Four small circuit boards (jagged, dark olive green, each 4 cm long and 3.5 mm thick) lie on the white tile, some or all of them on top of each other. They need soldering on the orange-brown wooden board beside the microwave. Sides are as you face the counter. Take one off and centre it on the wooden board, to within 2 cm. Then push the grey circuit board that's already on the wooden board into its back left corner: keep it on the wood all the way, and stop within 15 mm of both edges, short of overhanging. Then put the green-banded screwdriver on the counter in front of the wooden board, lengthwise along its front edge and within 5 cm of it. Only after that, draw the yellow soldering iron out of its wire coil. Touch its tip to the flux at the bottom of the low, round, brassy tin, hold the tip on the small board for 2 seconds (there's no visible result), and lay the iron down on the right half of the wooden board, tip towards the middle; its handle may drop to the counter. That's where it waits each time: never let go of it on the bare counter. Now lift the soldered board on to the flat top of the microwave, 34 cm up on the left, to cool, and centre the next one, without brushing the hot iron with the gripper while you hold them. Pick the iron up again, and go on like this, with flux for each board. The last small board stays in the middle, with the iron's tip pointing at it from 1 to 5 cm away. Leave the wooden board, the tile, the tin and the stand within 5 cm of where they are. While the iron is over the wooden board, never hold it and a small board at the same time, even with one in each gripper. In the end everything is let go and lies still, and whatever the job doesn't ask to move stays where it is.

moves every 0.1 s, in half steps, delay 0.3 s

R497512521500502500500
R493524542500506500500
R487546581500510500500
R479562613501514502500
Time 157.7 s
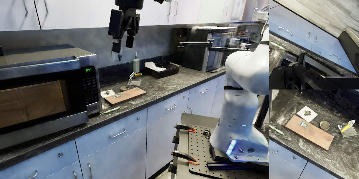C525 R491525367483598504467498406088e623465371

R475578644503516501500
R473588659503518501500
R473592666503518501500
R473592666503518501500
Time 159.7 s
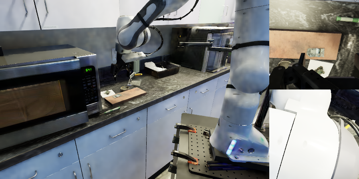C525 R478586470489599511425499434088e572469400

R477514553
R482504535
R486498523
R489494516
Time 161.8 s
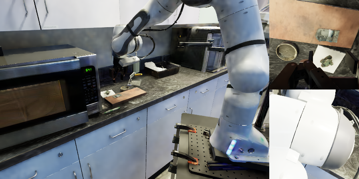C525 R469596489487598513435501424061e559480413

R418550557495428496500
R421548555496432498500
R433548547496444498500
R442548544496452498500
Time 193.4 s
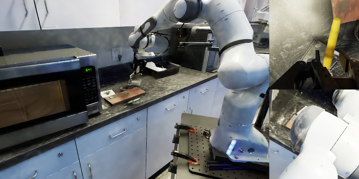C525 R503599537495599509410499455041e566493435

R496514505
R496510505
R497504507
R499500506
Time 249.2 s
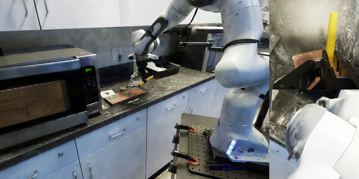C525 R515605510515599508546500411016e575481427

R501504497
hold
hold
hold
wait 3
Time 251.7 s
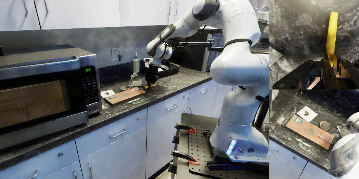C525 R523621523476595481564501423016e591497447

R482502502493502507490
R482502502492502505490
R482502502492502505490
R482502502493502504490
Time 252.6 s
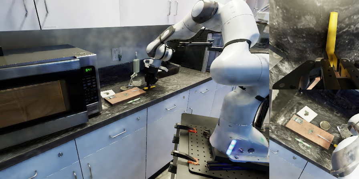C525 R522623524474594479564501423016e591500449

R493502500
hold
hold
R506502498
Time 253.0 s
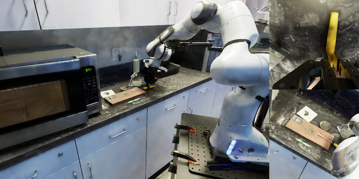C525 R521623524472593477564500423016e591501450

R506502498
R506502498
R506502498
R506502498
R506502498
R506502498
R506502498502500499515
R506502498502500499515
R506502498502500499515
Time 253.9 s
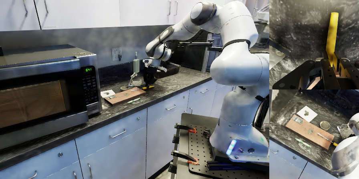C525 R520623524472593476564500423016e590502450

R500496500502500499506
R495490503
R495490503
R496490505
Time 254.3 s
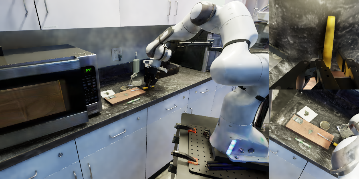C525 R521625524473593476564499423031e590502450

R498490504
R499490503
R498492501
R500494500
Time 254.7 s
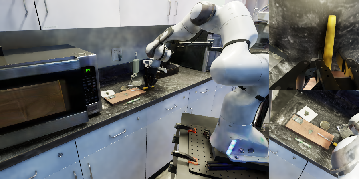C525 R521625524473593476564499423031e590502450

hold
hold
hold
hold
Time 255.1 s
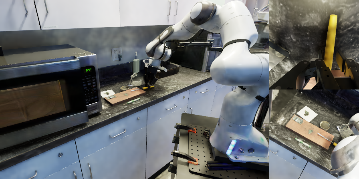C525 R521623525473594477564500423031e590501450

hold
hold
hold
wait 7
R496480498500502500532
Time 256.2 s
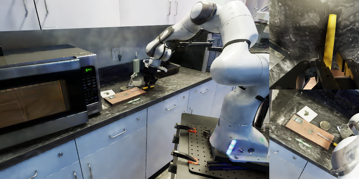C525 R521623524473593477564500423031e590501450

R494460494502504499532
R463444467504516491528
R434436437507528481519
R401444407512540471510
R380456384518546465500
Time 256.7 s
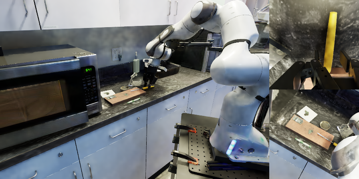C525 R520621524472593477563500422048e590500449

R380470382519548462500
R392478389520550464500
R416486411519546467500
R432494434518540472500
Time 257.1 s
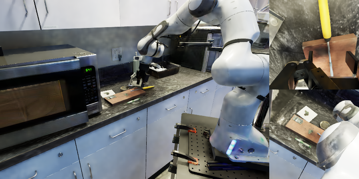C525 R503614512480597485547496412062e582491441

R452504457515532479500
R463514471513528483500
R479526490509520487500
R488534500508512490500
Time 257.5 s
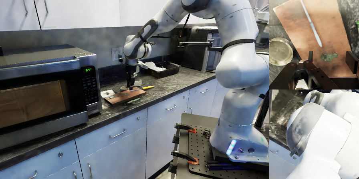C525 R487612495493600495526497404062e569486431

R496538509506506494500
R497542514504502495500
R496538517
R492534517
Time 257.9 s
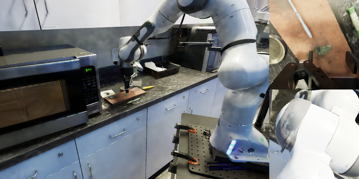C525 R484614490499600498517498401062e564487428

R489528516
R486524516
R486520516
R486516516
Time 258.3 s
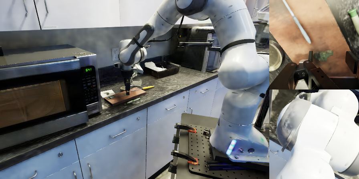C525 R485618490500600498516498401062e563488429

R487514517
R487512517
R487512517
R488510515
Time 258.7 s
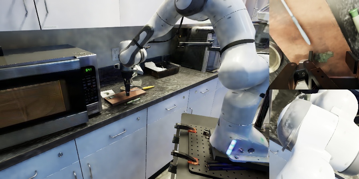C525 R485620490500600498516498401062e562489429

R489508512
R493506507
R496502505
hold
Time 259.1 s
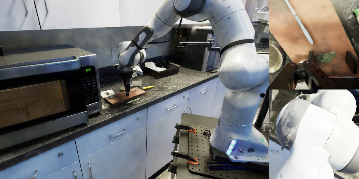C525 R484621491500600500516499401062e561490429

hold
R503496498
R503498498
R503498498
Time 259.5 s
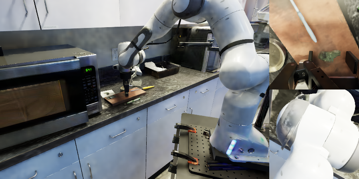C525 R483621492500600500516500401062e560491430

R503498498
R503498498
R503498498
R503498498
R503498498500500500460
R503498498500500500460
R503498498500500500460
R503498498500500500460
R504500495500500500461
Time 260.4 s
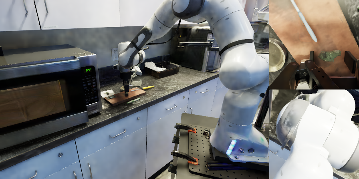C525 R483621492500600500516500401054e560491430

R504500495500500500461
R504500495500500500461
R504500495
R504500495
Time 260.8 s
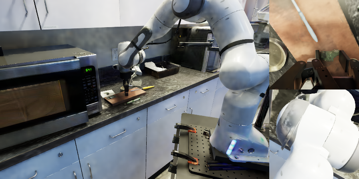C525 R483621493500600500516500401040e560491430

R504500495
R502500496
hold
hold
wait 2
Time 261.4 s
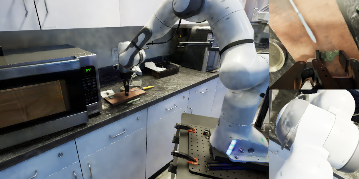C525 R483621492501600500516500401040e560490430

hold
R498478501
R498458501
R495410496499502503490
R494370487499504503490
R490334469496508505490
R486314452494512506490
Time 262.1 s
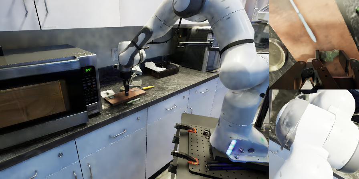C525 R483619492500600501516501401040e561489428

R482308438494514509490
R480310430493516511490
R479316426493516511490
R477320427493518511490
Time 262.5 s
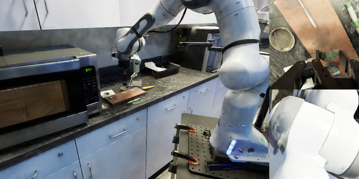C525 R480598491497600503513503401040e566481422

R475322426493518511490
R472322426492516514490
R461324423492516514490
R452324424492516514490
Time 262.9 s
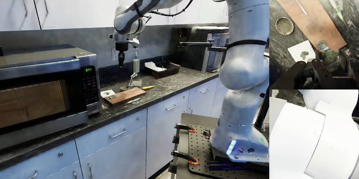C525 R477571483492600504504504400040e573472410

R432334415492514514490
R415344410492514514490
R388374398491512513490
R368400392490510511490
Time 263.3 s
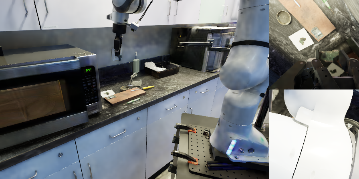C525 R473546474486599506494505400040e578466400

R349442392489508509490
R337476399492506505490
R333504412492504503490
R334518420491502501490
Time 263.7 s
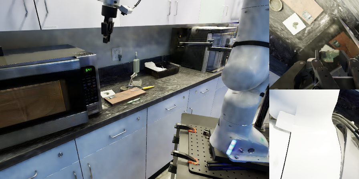C525 R459527459479598507487504401040e578466396

R350522434491502501490
R369522446493502500490
R394522460493502500490
R414524469494500499490
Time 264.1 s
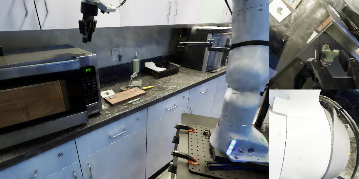C525 R438527443476597507484503401040e568470398

R439526482494500499490
R456530490494500499490
R472528497
R477524501
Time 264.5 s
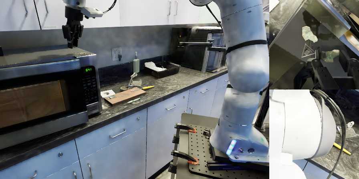C525 R425531436476597506483502402040e558476402

R478518499
R478516499
R481516500
R483516499
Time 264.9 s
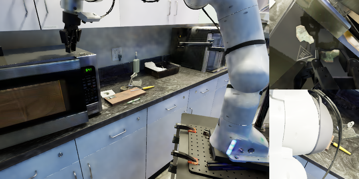C525 R423536436477597505482501402040e555478403

R485512498
R486508500
R486506500
R486504500
